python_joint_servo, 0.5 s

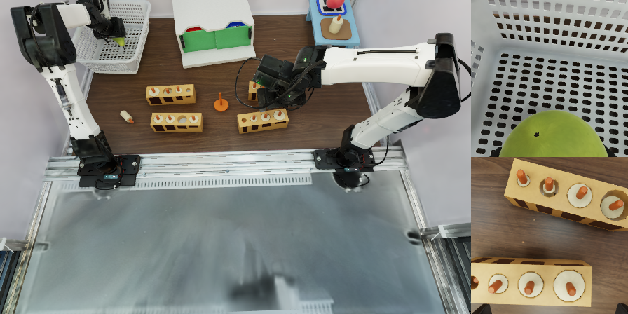R joints 68 80 60 -57 20 57, 158 -166 130, 40 6 -91, 16 -99 1, 89. L joints 5 128 96 -19 0 1, 574 453 66, 63 5 -77, 8 -100 0, 65. Camera -291 -23 746, 39 -1 -92, -3 -100 0
right.servo_j([1.192, 1.395, 1.052, -1.000, 0.352, 0.988])
right.gripper.move(0.089)
left.servo_j([0.089, 2.230, 1.681, -0.334, 0.008, 0.012])
left.gripper.move(0.065)

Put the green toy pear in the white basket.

left.servo_j([0.084, 2.249, 1.645, -0.294, 0.000, 0.000])
left.gripper.move(0.024)
